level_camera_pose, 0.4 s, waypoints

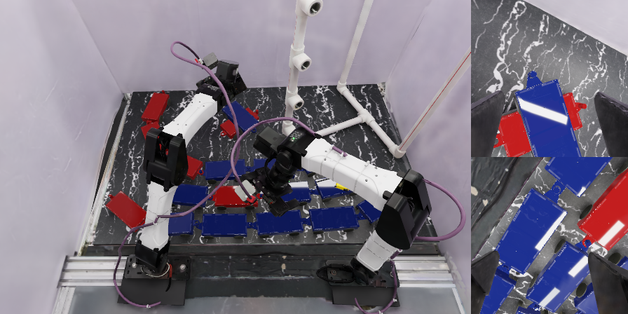R 57 771 332, -41 85 -32, -60 1 80, 91. L -75 761 768, -13 53 84, 89 -31 33, 92. Camera 939, -4 84 53, 100 5 0
R514693333459585468440501580091 L481690442487553584589469533092

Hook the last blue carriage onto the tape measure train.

R514693333459586469441501580092 L492693436471556578575463555092
